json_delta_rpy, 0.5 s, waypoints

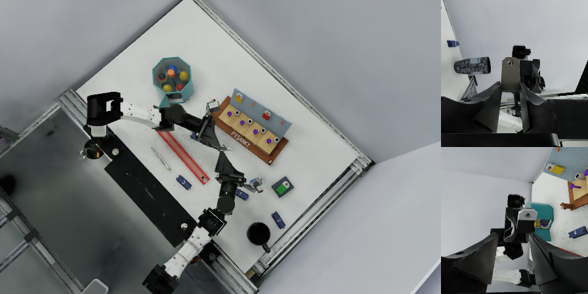R 287 -164 281, 82 56 -5, 5 -16 -99, 48. L 308 -108 253, 34 -93 10, -4 10 99, 29. Camera 116 -321 1487, 15 16 -98, 72 -70 0

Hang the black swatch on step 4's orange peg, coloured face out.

{"right": {"position": {"x": -0.1, "y": 0.0, "z": -0.9}, "rotation": {"roll": 0.0, "pitch": 0.3, "yaw": 0.0}}, "left": {"position": {"x": 3.5, "y": -0.4, "z": 21.0}, "rotation": {"roll": -3.9, "pitch": -0.9, "yaw": -0.2}, "grip": 0.00}}
